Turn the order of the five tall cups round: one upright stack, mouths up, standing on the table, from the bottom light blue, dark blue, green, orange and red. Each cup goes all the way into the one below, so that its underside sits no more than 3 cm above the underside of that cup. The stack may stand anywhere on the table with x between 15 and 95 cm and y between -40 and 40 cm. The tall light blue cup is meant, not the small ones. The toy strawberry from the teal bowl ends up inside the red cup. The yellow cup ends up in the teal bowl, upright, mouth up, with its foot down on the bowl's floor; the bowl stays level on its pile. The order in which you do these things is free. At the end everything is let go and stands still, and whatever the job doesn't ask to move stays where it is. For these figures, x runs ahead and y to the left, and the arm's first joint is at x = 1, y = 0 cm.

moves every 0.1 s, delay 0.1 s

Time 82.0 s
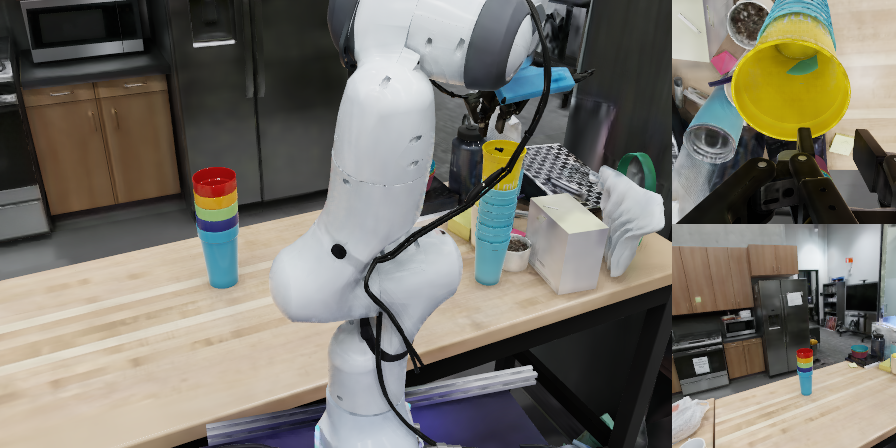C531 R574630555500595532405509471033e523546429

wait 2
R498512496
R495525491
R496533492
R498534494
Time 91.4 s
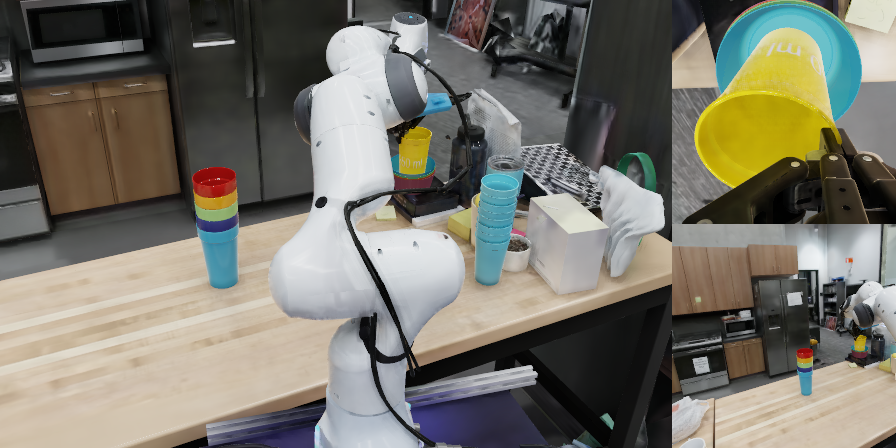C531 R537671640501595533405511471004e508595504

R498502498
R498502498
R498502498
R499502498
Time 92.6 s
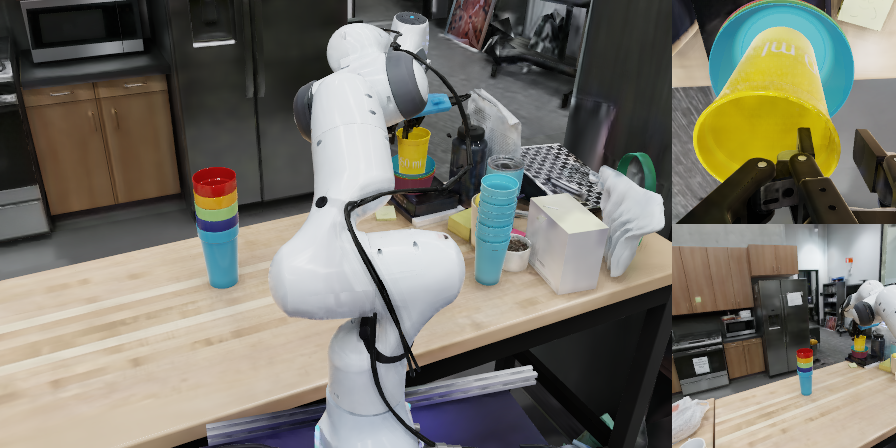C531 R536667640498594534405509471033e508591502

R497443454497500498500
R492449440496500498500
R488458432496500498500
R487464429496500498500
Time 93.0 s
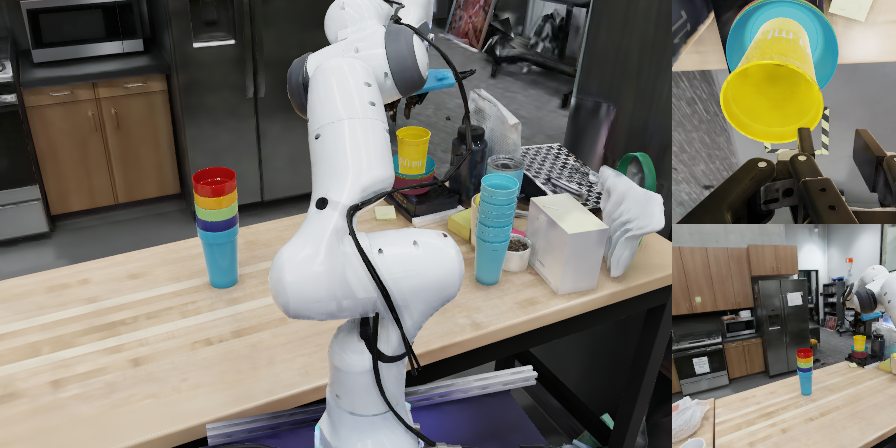C531 R535650631498594534405509470033e506578493

R491471436497500498500
R494475443
R499484460
R503491474500502497500
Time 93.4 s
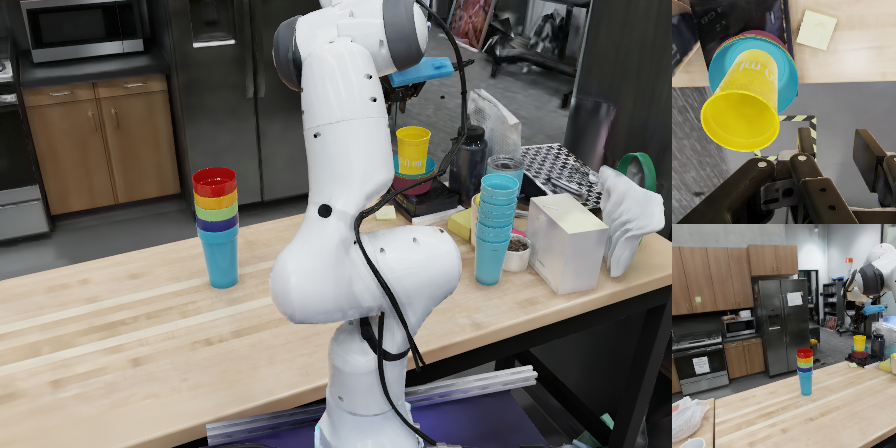C531 R531642615496595532405507468033e504564481

R506496486500503497500
R508499493500503496500
R509499497500503496500
R509497499501503496500
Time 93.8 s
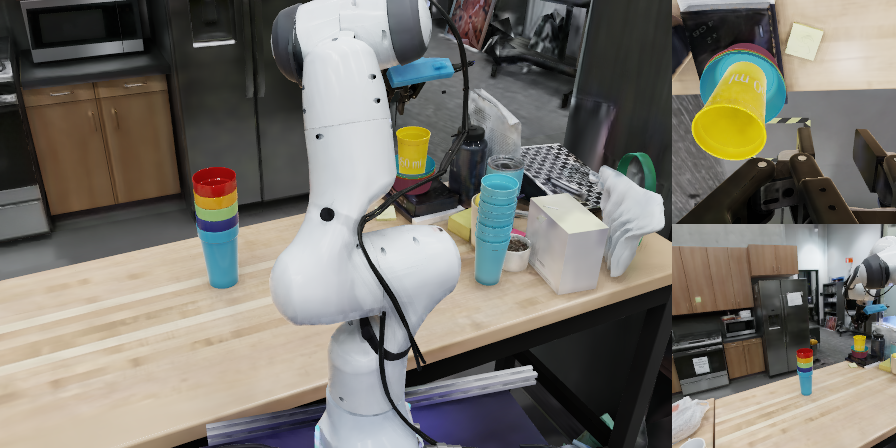C531 R531642612496595531406507468033e504561478

R507496500501503497500
R504496500
R502497500
R501498500
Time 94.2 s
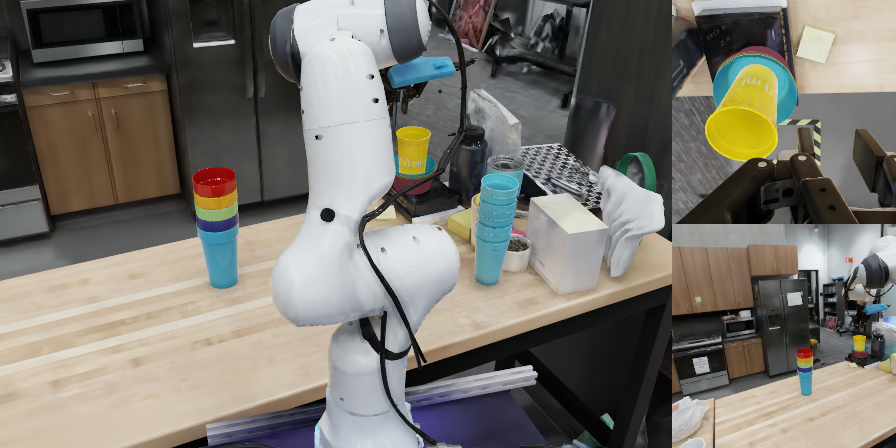C531 R532641612500595532405510470033e503561477

hold
hold
hold
hold
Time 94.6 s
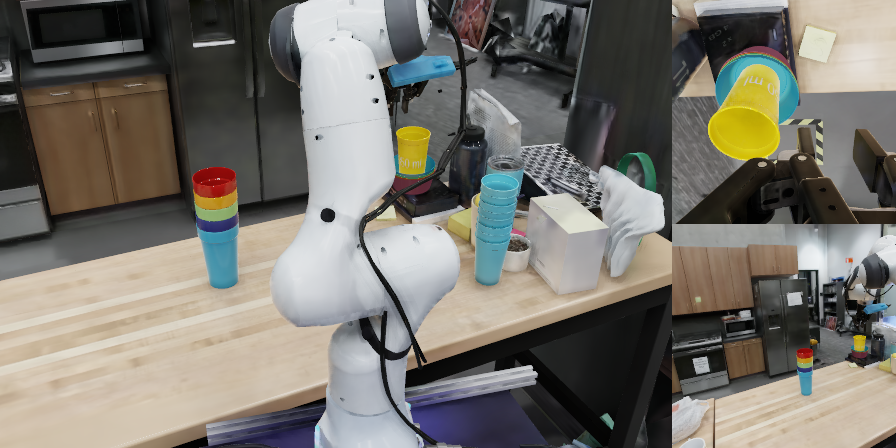C531 R532641612500595532405510471033e503561477

hold
hold
hold
hold
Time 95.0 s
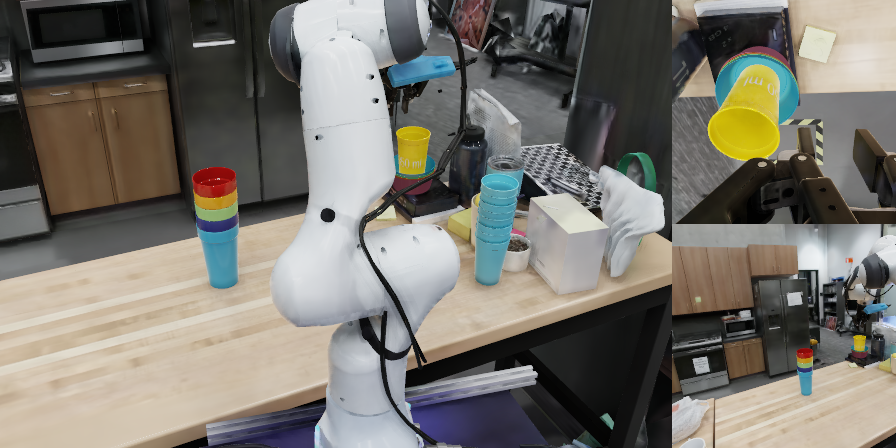C531 R532641612500595532405510471033e503561477

hold
hold
hold
hold
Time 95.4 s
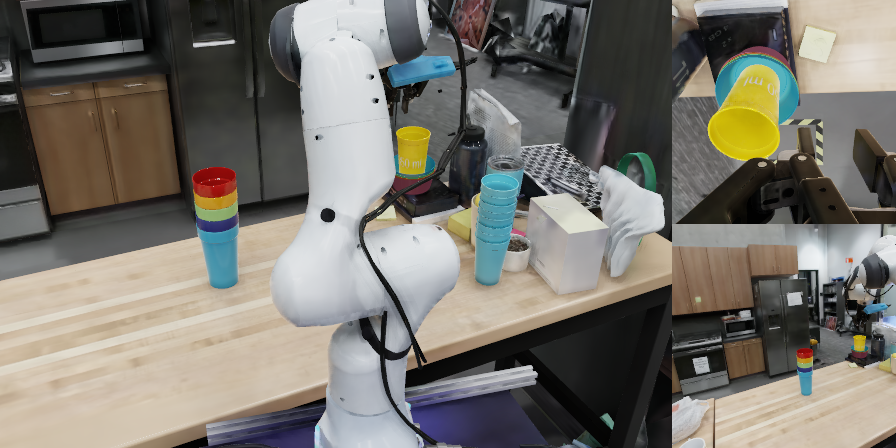C531 R532641612500595532405510471033e503561477

hold
hold
hold
hold
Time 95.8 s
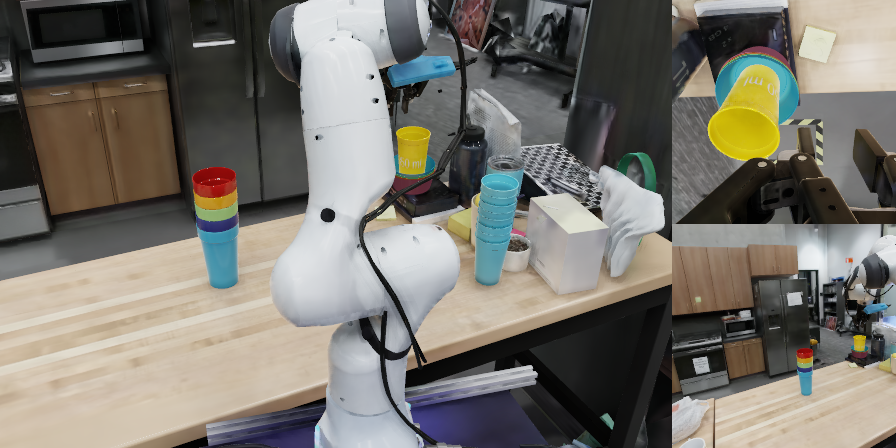C531 R532641612500595532405510471033e503561477

done
